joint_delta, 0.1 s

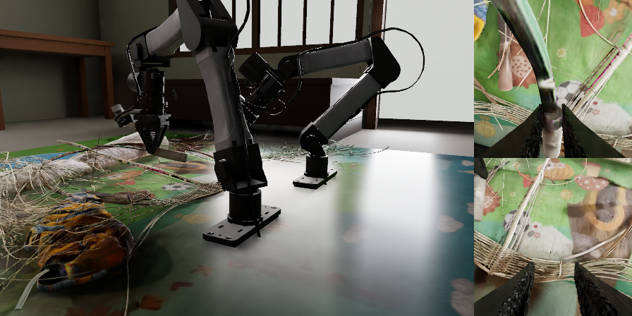R joints 23 46 34 -36 -2 1, 232 -110 140, 62 29 -73, 38 -92 -4, 46. L joints -20 109 92 -72 -3 -43, 339 96 111, 3 5 -100, 37 -93 -4, 21. Camera -342 826 277, 50 -85 -19, -86 -51 0

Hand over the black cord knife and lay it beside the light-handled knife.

R406475534380486500501 L528494485513521629479
